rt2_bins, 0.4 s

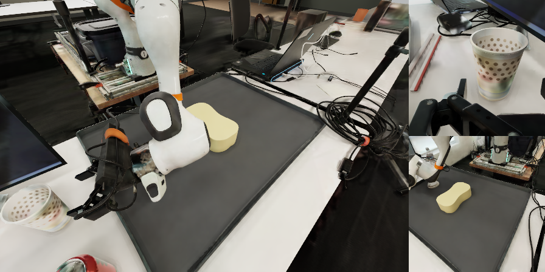R 593 -482 92, -38 -88 -29, -92 40 0, 89. Camera 923 -371 473, -51 47 -72, 67 74 1

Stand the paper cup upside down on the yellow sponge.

0 119 102 115 128 128 128 0
